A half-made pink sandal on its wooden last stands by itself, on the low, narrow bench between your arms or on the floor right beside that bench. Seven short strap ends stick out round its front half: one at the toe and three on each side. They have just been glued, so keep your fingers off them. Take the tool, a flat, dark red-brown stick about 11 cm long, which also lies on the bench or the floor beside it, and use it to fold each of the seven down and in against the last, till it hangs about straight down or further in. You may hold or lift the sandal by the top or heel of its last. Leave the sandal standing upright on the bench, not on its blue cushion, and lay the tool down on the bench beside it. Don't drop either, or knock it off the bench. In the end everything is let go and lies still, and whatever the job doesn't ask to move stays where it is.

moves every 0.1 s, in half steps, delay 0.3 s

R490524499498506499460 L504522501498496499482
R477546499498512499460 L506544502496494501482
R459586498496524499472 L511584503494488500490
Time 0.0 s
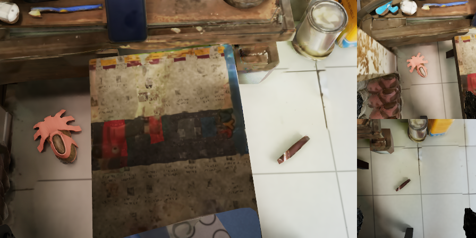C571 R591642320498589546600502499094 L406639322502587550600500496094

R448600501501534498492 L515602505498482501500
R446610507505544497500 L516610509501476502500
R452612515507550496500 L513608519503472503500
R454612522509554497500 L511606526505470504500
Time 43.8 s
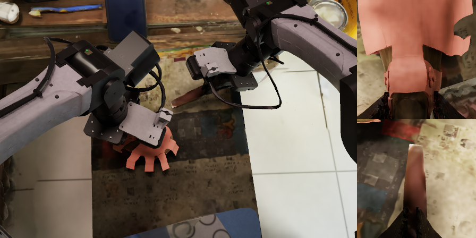C571 R508705333442578477463500593009 L467697310500600499470499405039

R508494500 L486502512500458500490
R512492502499504498491 L480502517500458500490
R507494496 L467502526500456500490
R503494490497500497491 L460502530500456500490
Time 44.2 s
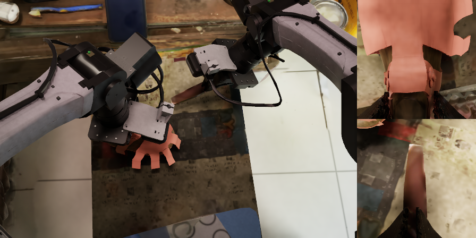C571 R507705334441578478463499593009 L467697310499600499484499401039

R496494484 L455502532500458500490
R493494483497496497491 L455502532500460500490
R489494480 L484502510500462500490
R487494475497494497491 L514502489500462500490
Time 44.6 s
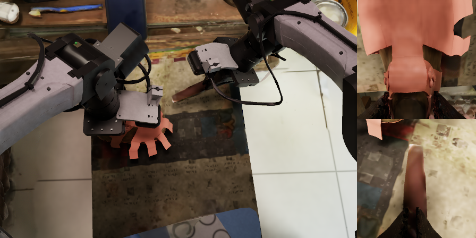C571 R508704334441578478464499593009 L461697314500600499504499400039

R481494471497492497491 L537502474500462500490
R478494468497492497491 L548502466500462500490
R483508472497494497492 L543502469500460500490
R490522478497496497491 L533502474500458500490
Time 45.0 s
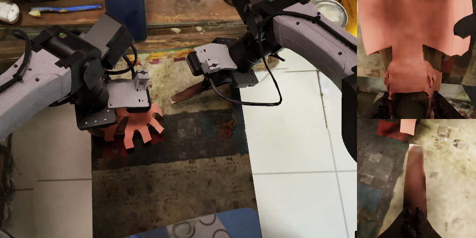C571 R507704333441578477463499593009 L460697315500600499521499402039

R492522479497496497491 L522502484500466500490
R490522476497494497491 L514502488500476500490
R482518463495492496491 L514502489500486500490
R475514453495488496491 L517502486502490501490
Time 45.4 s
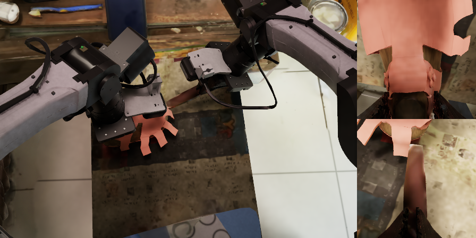C571 R504704332441578477460498592009 L466697311500600499535499406039

R480508456493490496491 L516502490502494501490
R490502465493494496491 L511502497502494501490
R517500493492504498491 L507502511505492497490
R540500514492512498491 L503502518505488497490
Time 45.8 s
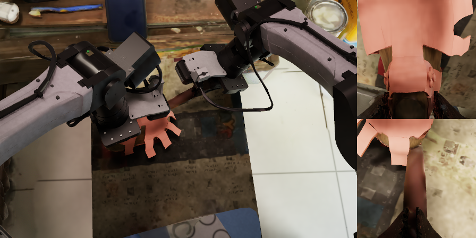C571 R502705330443578475457497590009 L467697308499600497540498408039

R559500533492520498491 L497502522505486497490
R557500532493518496491 L498502520505486497490
R548494521493514496491 L497502522507476498490
R530488505493508496491 L497502522507468498490
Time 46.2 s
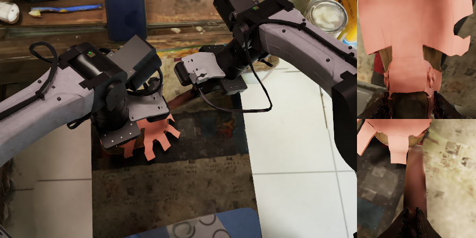C571 R504705332441578477460497592009 L467697308498600497541497409039

R498482479493498496491 L481502534507456498490
R476478461495490496491 L463502547507448498490
R466480452495486496491 L491502524507446498490
R464484447495486496491 L526502495506452500490
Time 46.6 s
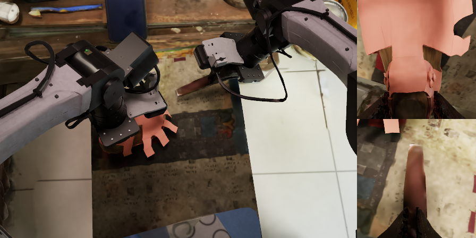C571 R511705338440578481467498594009 L465697309499600496550498413039

R470486455497488497491 L553502476506462500490
R480494463497492497491 L554502474507466498490
R485502466497492497491 L543500482507466498490
R483502466497492497491 L532502491507472498490
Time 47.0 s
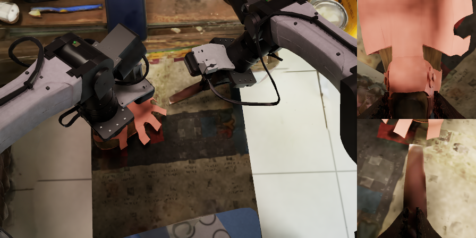C571 R505704333442578477461499592009 L465697309499600496568498426039

R482500463497492497491 L529502494507480498490
R486500469497494497491 L521502500507486498490
R493500475497496497491 L515500505507490498490
R498500480 L514502508507494498490
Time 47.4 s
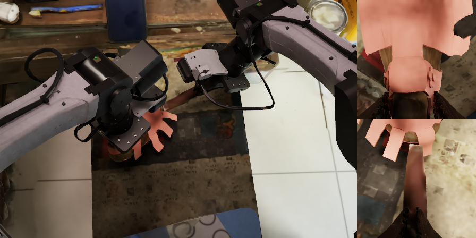C571 R502704330442578475458499591009 L469697305499600496575499434039

R501500482 L512502510507496498490
R506500487 L506502514507496498490
R511500493497502497491 L503502518507496498490
R515500498 L500502521507496498490
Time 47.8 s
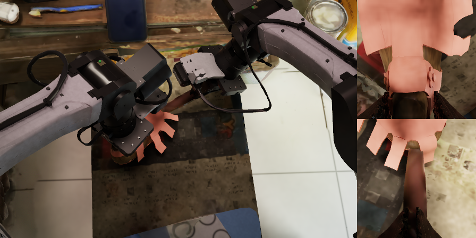C571 R502704329443578474457499590009 L470697305498600496577499436039

R518500501497506497491 L496502522507498498490
R520500502497506497491 L492500525507498498490
R524500505497506497491 L490502526507498498490
R524500505497506497491 L490500526
R518500501497506497491 L494500521
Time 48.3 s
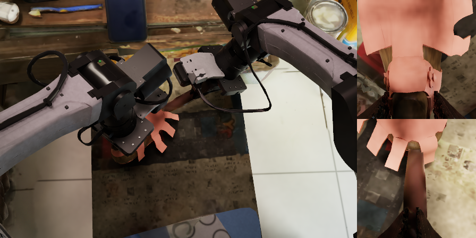C571 R502704329443578474457499590009 L470697305499600497577499437039

R514500496 L499500518
R511500493 L499500516
R511500493 L499500516
R511500493 L499500516
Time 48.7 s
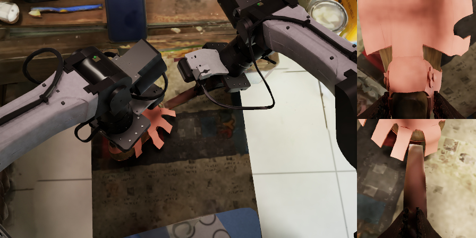C571 R503704331442578475459499591009 L469697307499600497578499437039

R511500493 L499500516
R511500493 L500500515
R507498496 L498500512
R506496495 L499500510
R501492496 L498500508
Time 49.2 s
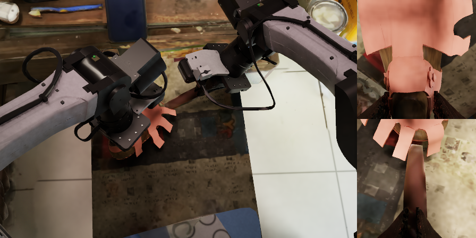C571 R504705331442578475460500592009 L469697307500600498577499437039

R501492496 L496500505
R501492498 L497500503
R501492498 L497500503
R501492498 L497498503
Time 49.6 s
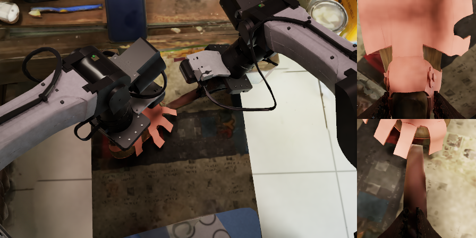C571 R505705330443578475460501592009 L469697308500600498577498436039

R501492498 L497498503
R499494498 L495498503
R499496496 L495498503
R499496496 L495498503
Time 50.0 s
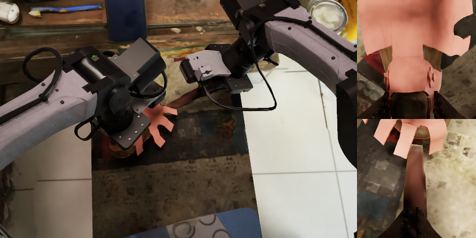C571 R505705331443579476461500592009 L469697308501600498577498436039

R499496498 L497498503
R499496496 L497498503
R499496496 L497498503
R499496498
R499496496
R499496496
R499496496
R514496510498504501491 L483498516499506502490
R528498523498510501491 L467498528499512502490
R528496523498510501491 L472498523499522502490
R524498518498506499491 L481498513501528504490
R513502512501502498491 L507498492498540501490
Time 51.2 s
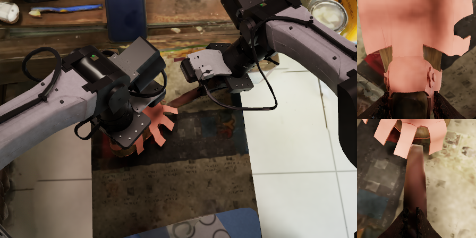C571 R506704332442578477462500593009 L468697309502600498576497435039

R507510517504502499491 L528498475495548496490
R503512518506500500491 L529498473491556495490
R495512515509498498491 L526500476491564495490
R489512507509494498491 L515500484491568495490
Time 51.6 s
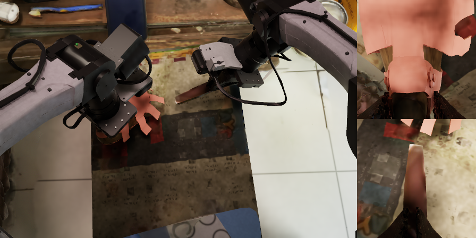C571 R510702332441577476466504594009 L462697314497600502573504432039

R483514501509492498491 L509498490491570495490
R479514500509492498492 L512500487490558493490
R475514494509490498491 L517500484490544493490
R471514491509488498491 L526500476490530493490
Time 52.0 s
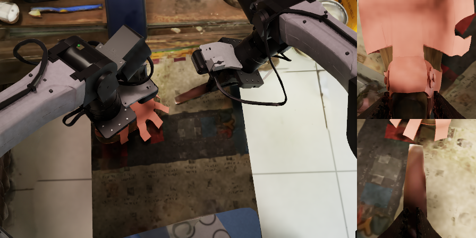C571 R509702332441577476466503594009 L462697314497600503556504417039

R473514492509490498491 L534500471492522493490
R478528496509490498491 L536498469492518493490
R481542501509492498491 L536500469490514493490
R482542503509492498492 L537500467490512491490
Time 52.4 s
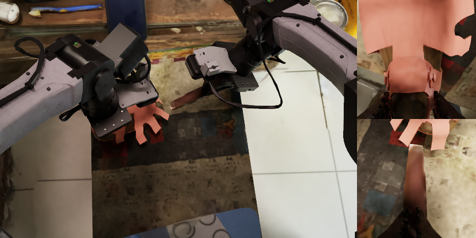C571 R506702329441577473462503592009 L461697315496600503548504413039

R479538506511492499491 L538498465490510491490
R470528503513490500491 L543500461490508491490
R464524495513488500491 L549500456490506491490
R468518501512490502491 L545500461490508491490
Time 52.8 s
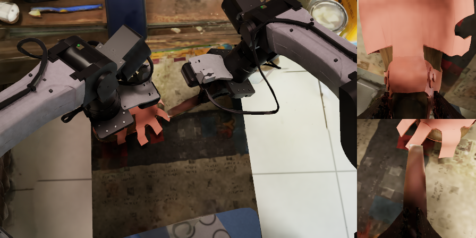C571 R505703326443577471460505591009 L463697314496600503549504413039

R475514507510492501491 L540500466490508491490
R505512537510504501491 L517500484490516491490
R531512564513512500491 L500500500490524491490
R539510572511516499491 L494500505490530491490
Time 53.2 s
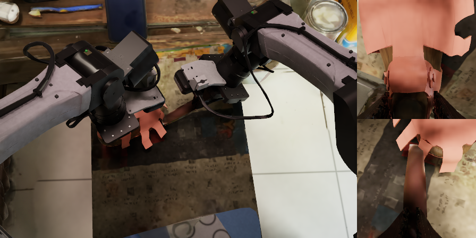C571 R502703323444577468456505590009 L465697312496600503551505414039

R539502570513516500491 L491500508490516491490
R530494559513512500491 L496500505491504489490
R507492538511504499491 L504500499491494489490
R492492525511498499491 L510500495491488489490
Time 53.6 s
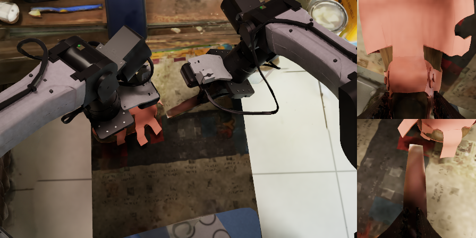C571 R507703329442576472463505593009 L460697315495600502550504413039

R480494517513494500491 L517500491493484489490
R476496511513492500491 L519500491493482489490
R481498515513494500491 L533500481493474489490
R487498521513496500491 L544500472493466488490
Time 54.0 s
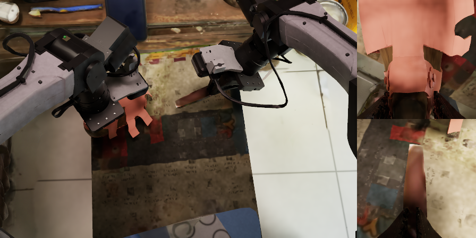C571 R510702331441576474465505594009 L457697317495600502559505419039

R489500524513496500491 L555500464493472489490
R487500523513496500491 L558500459493480489490
R475502513513492500491 L566500453491490489490
R465504504513488500491 L568500449491492489490
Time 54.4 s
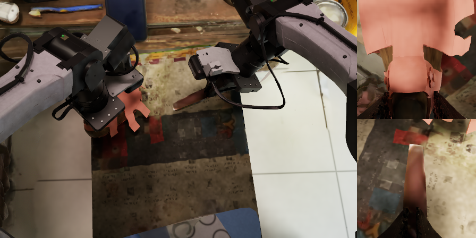C571 R508702329442576473464506593009 L457697317495600502574505432039

R461514499513486500491 L563500450491496489490
R463522499513488500491 L558500453491498489490
R468522503513490500492 L551500455490500491490
R471522506513490500492 L549500456490502491490
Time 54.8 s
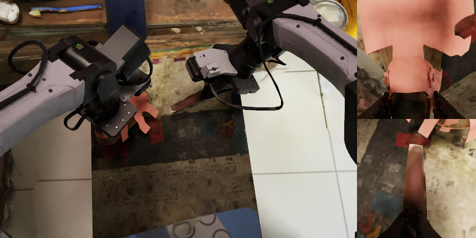C571 R506701327442576471461506592009 L463697313495600503580505440039

R476522511513492500491 L543500461490506491490
R480522517513494500491 L537500467490508491490
R485522523513496500491 L531500472490510491490
R489522524513498500491 L530500471490512491490
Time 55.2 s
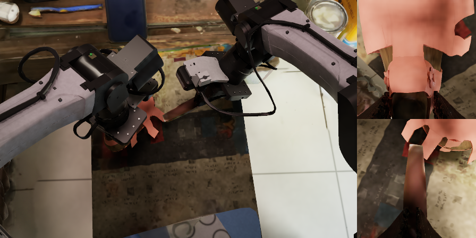C571 R503701324444576468457506590009 L467697310496600503583505444039

R493522529513500500491 L523500478490516491490
R498522535513502500491 L518500482490518491490
R504522537513502500491 L512500489490518491490
R507522540511504499491 L509500492490518491490
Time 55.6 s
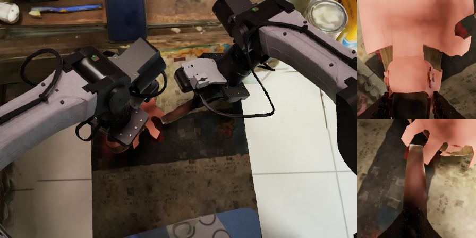C571 R502701323444576468457505590009 L467697310496600503583505445039

R509522540511504499491 L506498495490518491490
R512522543511506499491 L503500497490518491490
R512522543511506499491 L506500495490518491490
R505522537511504499491 L511500491490518491490
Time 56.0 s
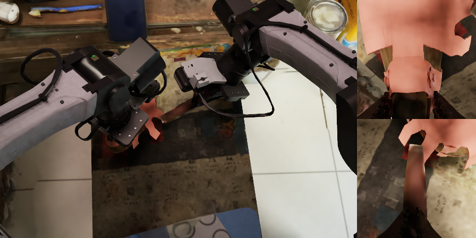C571 R503701324443576469457505590009 L466697311496600503582505442039

R501522532511502499491 L517500486490516491490
R500522529511500499491 L519500485490514491490
R500522529511500499491 L519500485492512491490
R500522527511500499491 L519500485490512491490
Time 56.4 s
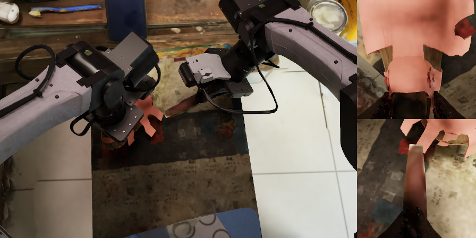C571 R504701326443576471459504591009 L465697312496600503580505441039

R501522525509500498491 L517498486492510491490
R502520520506500495491 L514498489494508494490
R502520513 L511498493497504497490
R502516509 L506498495
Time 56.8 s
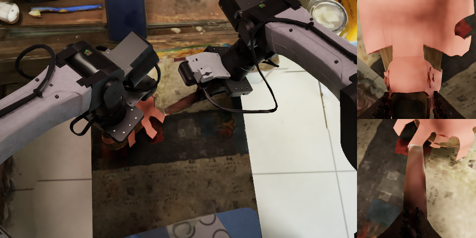C571 R504701328441576473459501591009 L466697311498600501578502438039

R500508506
hold
R499496502
hold
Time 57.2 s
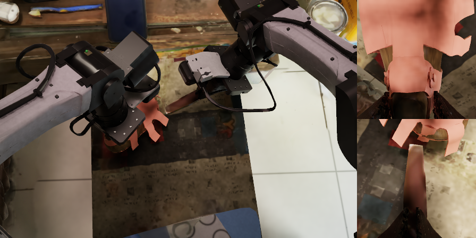C571 R504704329443578474459501591009 L466697310500600499577500437039

hold
R501500496
R501500496
R501500496
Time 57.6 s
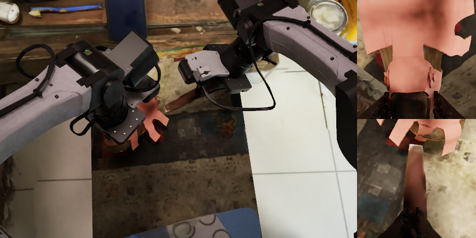C571 R504704330443578474459500591009 L467697310500600499577500437039

R501500496
R501500496
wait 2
R511502505500504500491 L488502511500510500490
R521502515500508500491 L475502522500520500490
R525504520500510500491 L482502518500530500490
R527506521500510500491 L491502510500534500490
R523506515500508500491 L502502499500538500490
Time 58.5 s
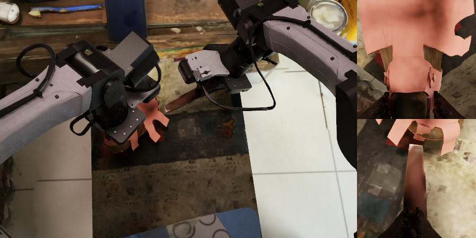C571 R505704331443578475460500592009 L466697310500600499575500434039

R519508512500508500491 L508502494500538500490
R511510505 L503502497500544500490
R502512499500502500491 L500502500500550500490
R493512488498498499491 L489502509500550500490
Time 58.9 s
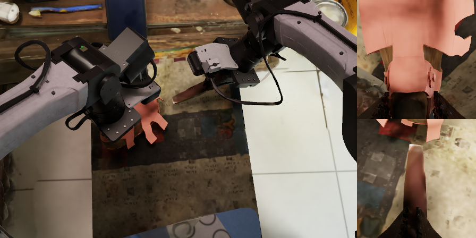C571 R509704334442578478464500593009 L465697311500600499565499424039

R487512481498496499491 L480502517500548500490
R489512482 L483502516500536500490
R485512479498496499491 L489502509500520500490
R482512476498494499491 L499502502500508500490
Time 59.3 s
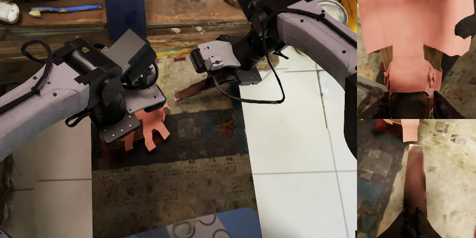C571 R509704335441578479465499594009 L466697311500600499546499411039

R482512476498494499491 L502502499
R482514476498494499491 L505502497
R484514476498494499491 L508502494500498500490
R482514476498494499491 L511502493
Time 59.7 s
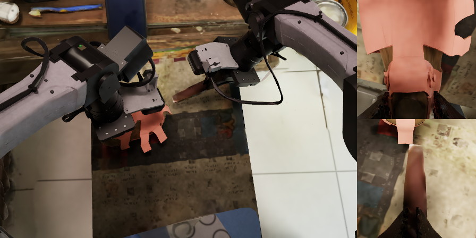C571 R508704334442578478463499593009 L465697312500600499540499408039

R486514477 L508502494
R487514479 L505502497500494500490
R491514483 L503502497500494500490
R493514483
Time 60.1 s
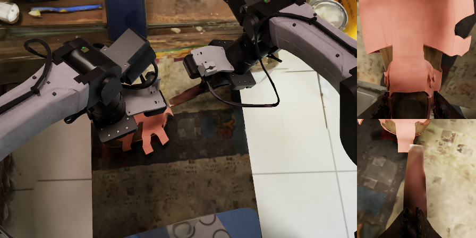C571 R506704332442578476461499592009 L466697311500600499539499408039

R494514484
R494512486
R494512486
R494510486
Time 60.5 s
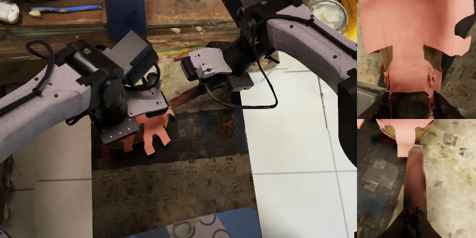C571 R505704332442578476460499592009 L466697310500600499540499408039

R495508488
R496502493
hold
hold
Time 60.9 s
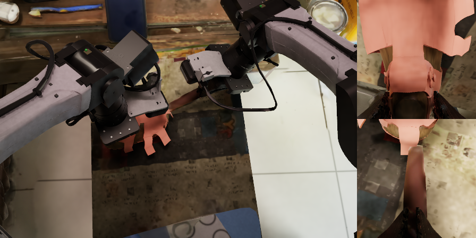C571 R505706330443578475460500591009 L466697310500600499541499409039

hold
hold
hold
R497500497499498502491 L499502502500498500490
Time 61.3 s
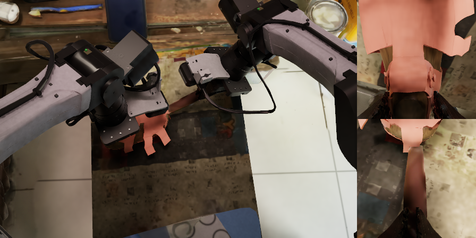C571 R504706330443578475460500592009 L466697310500600499541499409039

R494506494499496502491
R489506488500494500491 L504502499500494500490
R484506485500492500491 L508502494500494500490
R483504480500492500491 L511502493500492500490
R484504483499492502491 L511502491500494500490
R491502489 L508502494
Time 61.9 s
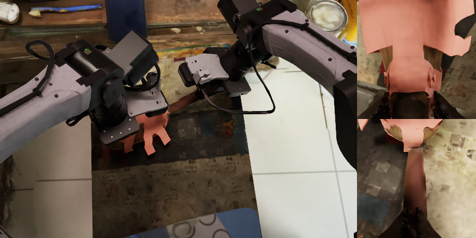C571 R503706329443578474459500591009 L466697310500600499543499410039

R495500494 L505502497
hold
R499498498
R519498518499506502491 L488502511500504500490
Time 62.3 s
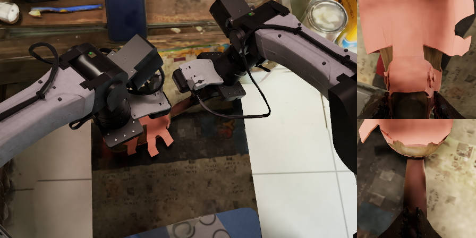C571 R502706327444578473457500590009 L468697309500600499545499411039

R540498539499514502491 L476502524500508500490
R536492534499512502491 L460502536500490500490
R525484522499508502491 L447502543500472500490
R508482507 L460500534500466500490
